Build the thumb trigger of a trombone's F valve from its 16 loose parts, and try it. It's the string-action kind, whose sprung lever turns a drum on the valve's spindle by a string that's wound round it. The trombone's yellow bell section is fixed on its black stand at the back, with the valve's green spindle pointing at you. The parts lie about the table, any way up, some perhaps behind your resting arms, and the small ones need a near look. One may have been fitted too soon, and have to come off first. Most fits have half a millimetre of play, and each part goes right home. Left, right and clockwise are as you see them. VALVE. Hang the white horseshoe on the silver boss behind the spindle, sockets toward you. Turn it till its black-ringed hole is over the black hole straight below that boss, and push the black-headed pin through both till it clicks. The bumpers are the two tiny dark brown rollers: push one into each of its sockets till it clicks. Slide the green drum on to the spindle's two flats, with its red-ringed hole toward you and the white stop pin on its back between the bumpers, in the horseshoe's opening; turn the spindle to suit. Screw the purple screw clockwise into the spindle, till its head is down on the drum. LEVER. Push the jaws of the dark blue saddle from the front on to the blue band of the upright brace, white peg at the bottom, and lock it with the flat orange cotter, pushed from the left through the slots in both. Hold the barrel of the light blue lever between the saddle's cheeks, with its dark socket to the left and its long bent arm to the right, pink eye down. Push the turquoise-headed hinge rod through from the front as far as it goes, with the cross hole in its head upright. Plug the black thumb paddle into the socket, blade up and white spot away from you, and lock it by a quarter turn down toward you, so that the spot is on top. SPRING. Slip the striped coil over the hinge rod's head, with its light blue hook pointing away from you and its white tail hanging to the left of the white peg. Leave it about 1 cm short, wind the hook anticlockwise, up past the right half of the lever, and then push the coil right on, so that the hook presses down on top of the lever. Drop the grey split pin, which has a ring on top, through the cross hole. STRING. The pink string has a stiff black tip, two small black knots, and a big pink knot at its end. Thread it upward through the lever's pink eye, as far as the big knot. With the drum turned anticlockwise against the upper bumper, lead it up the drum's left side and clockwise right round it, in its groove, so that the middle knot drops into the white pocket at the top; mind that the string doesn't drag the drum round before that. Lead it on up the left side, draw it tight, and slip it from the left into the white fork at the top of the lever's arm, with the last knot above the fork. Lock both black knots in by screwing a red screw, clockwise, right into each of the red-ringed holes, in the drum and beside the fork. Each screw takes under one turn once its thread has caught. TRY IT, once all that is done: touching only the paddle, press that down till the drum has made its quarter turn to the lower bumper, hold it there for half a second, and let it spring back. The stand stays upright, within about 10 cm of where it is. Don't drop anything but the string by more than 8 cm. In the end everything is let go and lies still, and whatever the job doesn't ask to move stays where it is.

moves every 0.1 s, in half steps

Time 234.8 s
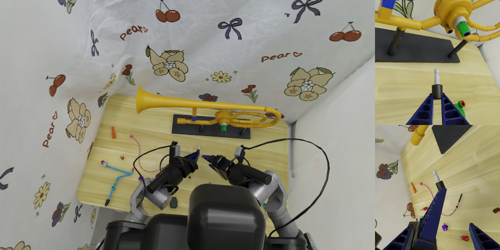C566 R522770332445561556549579463067e597754247 L515781344559538571577446466011e435758242

R503552478470522506524
R503548478472520504516
R504550476470520504508
R502546476472522506500
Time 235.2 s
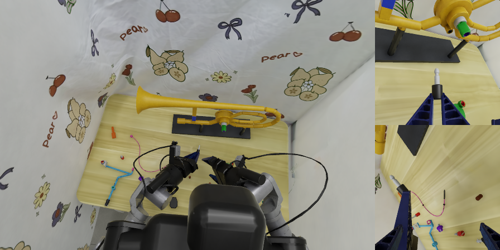C566 R523781327451571551538570439086e591757244 L515781344559538571577446466011e435758242

R504546474472524504500
R502546470472522504500
R502544470472522504500
R502544470472524502500e494502492
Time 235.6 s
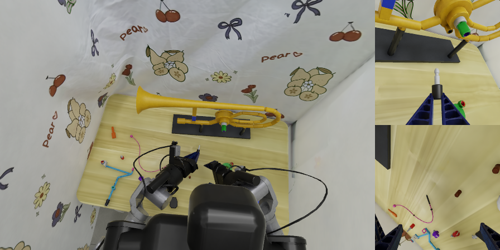C566 R524790321458580543523556420087e586758240 L515781344559538571577446466011e435758242

R500540468474524502500e500500496
R502540466474522502500
R502538464474524502500
R502536466474526502500
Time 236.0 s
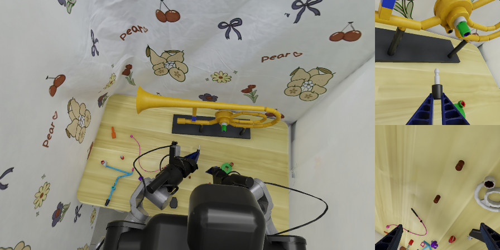C566 R525798315465587535506539408087e584759238 L515781344559538571577446466011e435758242

R498534464474524502500e504500500
R500534462474524500500e514496505
R502532462476524498500
R500530462476526498500
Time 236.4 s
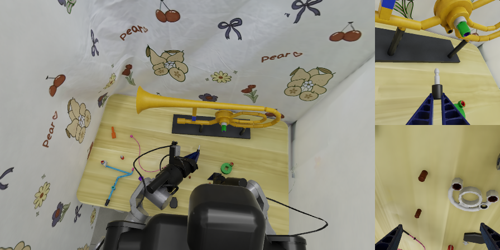C566 R526805307471593524487521403087e583759237 L515781344559538571577446466011e435758242

R496518476486514501500e514496507
R497514478488512501500e527494512
R503518478486514497500
R498518476486514499500
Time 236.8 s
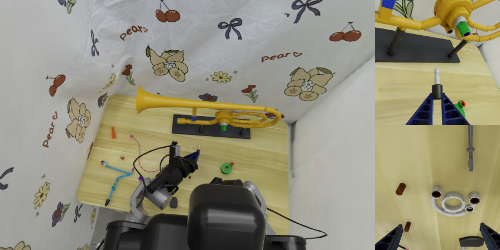C566 R526808302474595518476511404087e585759238 L515781344559538571577446466011e435758242

R499510486492508501500
R499508486492506499500e525494516
R499510486492508499500e529492522
R499510490494506498500
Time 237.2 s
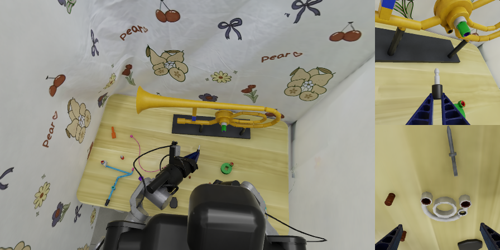C566 R526810299475596514469506405087e587758240 L515781344559538571577446466011e435758242

R497508488494506500500
R497506490494506500500
R499508488492506501500e515496513
R499508490492508501500e521494517
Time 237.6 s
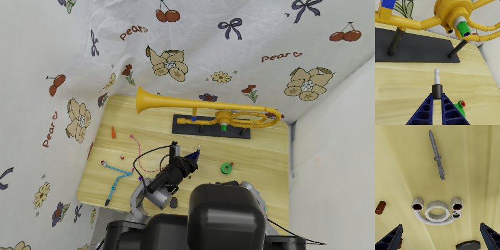C566 R526811297475596510464501407087e588758240 L515781344559538571577446466011e435758242

R502506496
hold
hold
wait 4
R498504502
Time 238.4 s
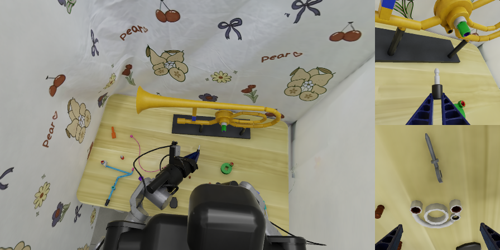C566 R526812297476597509463500407087e589758241 L515781344559538571577446466011e435758242

R498508504
R498510504
R496510506
R496510506e511496513
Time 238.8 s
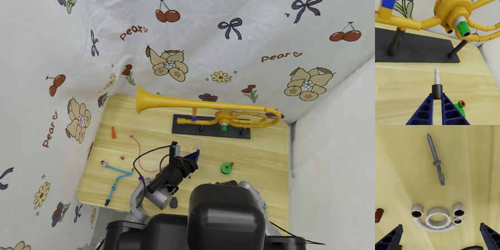C566 R525814297476597509463500407087e589758241 L515781344559538571577446466011e435758242

R496510506e513496515
R500512504
R498510502
R498510502
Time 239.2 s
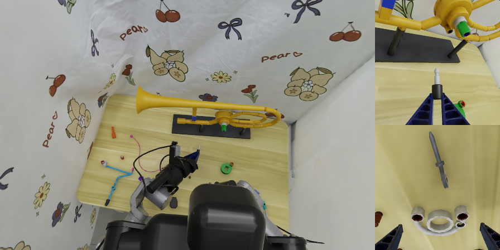C566 R525816298476597509463500407087e590757243 L515781344559538571577446466011e435758242

R496510504
R496510504
R496508502
R496510502
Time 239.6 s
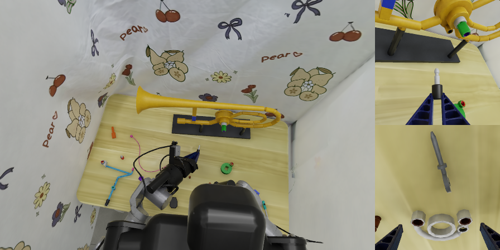C566 R524818299476597509463500407087e590757243 L515781344559538571577446466011e435758242

R494510502
R496510502
R496510502
R498510500
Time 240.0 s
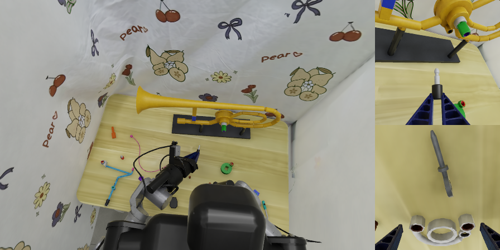C566 R524821299476597509463500407087e589757243 L515781344559538571577446466011e435758242

R498508500
R498508500
R498506500
R498506498
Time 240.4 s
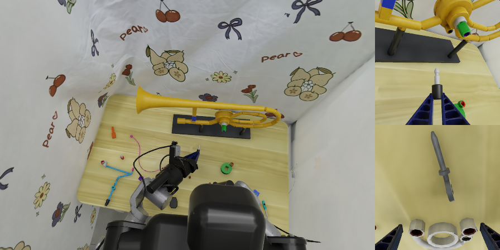C566 R524822299476597510463500407087e589757243 L515781344559538571577446466011e435758242

R498508498
R498508498
R500500500
R500500500500500500500
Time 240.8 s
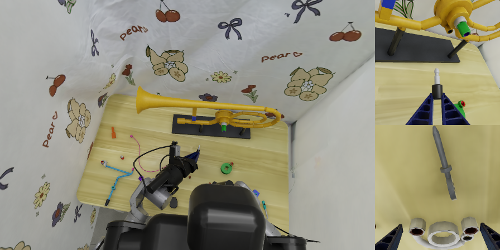C566 R523822300475596510463500407087e589758243 L515781344559538571577446466011e435758242

hold
hold
R498500502
R496502502
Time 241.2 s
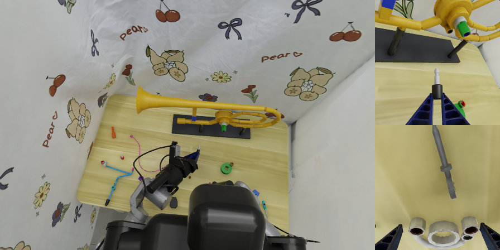C566 R523822300475596510463500407087e588758243 L515781344559538571577446466011e435758242

hold
hold
R500502498500500500460
R500502498500500500460
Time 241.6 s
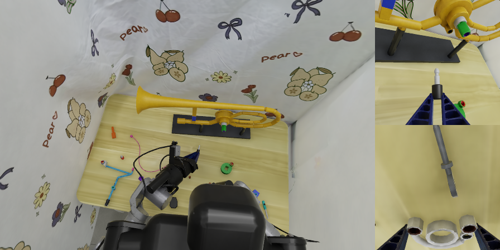C566 R523822300475596511463501407073e588758243 L515781344559538571577446466011e435758242

R500502500500500500460
R500500498500500500460
R500502498500500500460
R500502498
R500500498
R502500498
R502502498
R500472502
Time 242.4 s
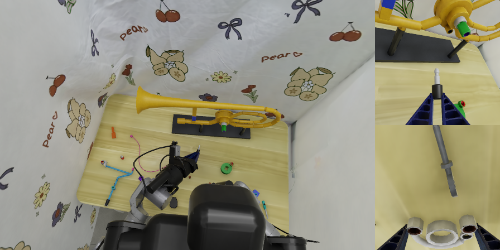C566 R523822300475596510463500407073e588758243 L515781344559538571577446466011e435758242

R498444506502498500490
R486442537516492505490
R481460553525488508490
R482472563531486510490
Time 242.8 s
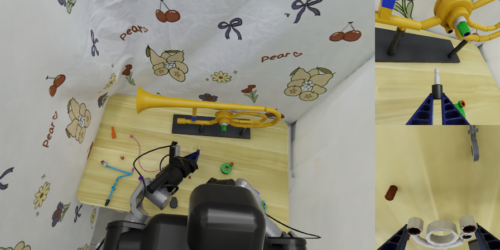C566 R520813307471594520470510405073e590757246 L515781344559538571577446466011e435758242

R480476569535484510490
R484480569535486508490
R486480567534486506490
R492478565534486504490
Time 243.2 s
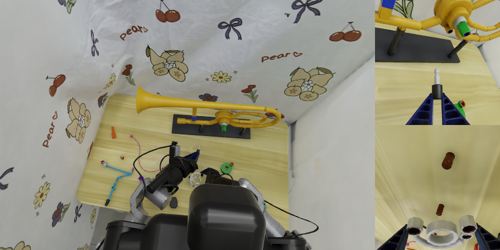C566 R517808321462584539479533408073e593756246 L515781344559538571577446466011e435758242

R496476566534486502490
R502476564536488500490
R506472564536490498490
R512474557534492494490
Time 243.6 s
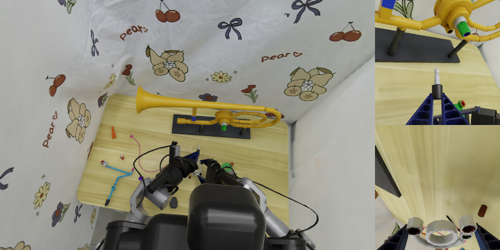C566 R518803335459572557487557419073e596754247 L515781344559538571577446466011e435758242

R514470559536492494490e502500496
R515470553536492492490
R523470553535496490490
R527468548535498488490
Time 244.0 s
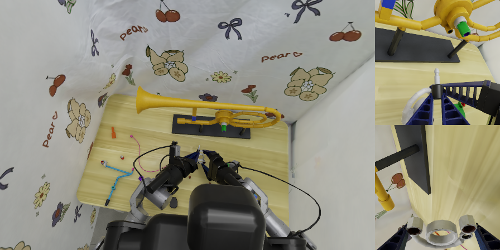C566 R522797346461557572496577437073e596754246 L515781344559538571577446466011e435758242

R531470548535498486490
R531468542533498486490
R535468540533500484490
R536468536533502482490
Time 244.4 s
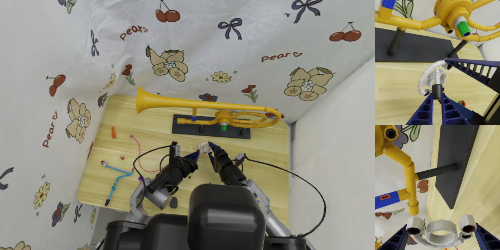C566 R529791355467542585508591459073e596755243 L515781344559538571577446466011e435758242

R538468534531502482490
R540468530529502480490
R544468527529504478490
R544466523529506480490
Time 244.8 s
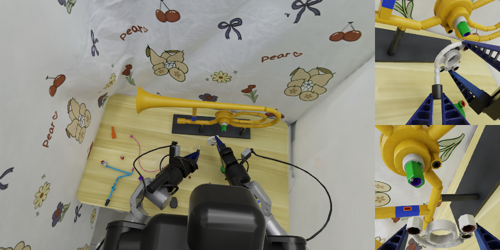C566 R537784361474526593523595480073e592756239 L515781344559538571577446466011e435758242

R545468521529508478490
R547468521529508478490
R547468521529506478490
R529482512515504487490
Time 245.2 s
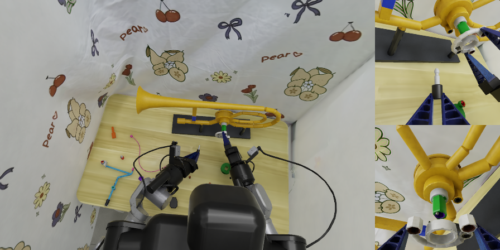C566 R546778365481511598538593497073e586758234 L515781344559538571577446466011e435758242

R510496503
R502496502
R500494502
R500494502
R500496500
hold
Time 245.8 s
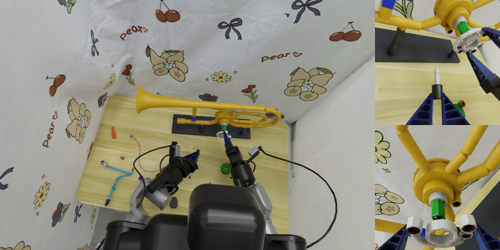C566 R547778365481510598538592497073e585758234 L515781344559538571577446466011e435758242

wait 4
R500500506500500502490
R499500510500500504490
R499500512500500504490
R501500512500500504490
